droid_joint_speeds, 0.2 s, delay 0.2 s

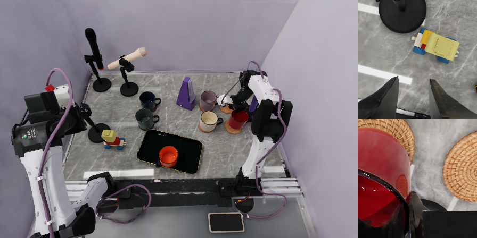R joints -5 119 101 -80 -14 -110, 384 -329 94, -9 25 -96, 97 25 -2, 6. L joints 15 53 81 -74 1 0, 191 359 300, 67 17 -72, 25 -97 1, 30. Camera -124 7 858, 51 -3 -86, -2 -100 2

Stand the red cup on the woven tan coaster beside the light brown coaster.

[0.00, 0.00, -0.08, 0.08, 0.00, 0.00, 1.00, 0.00, 0.00, 0.00, 0.00, 0.00, 0.00, 0.66]
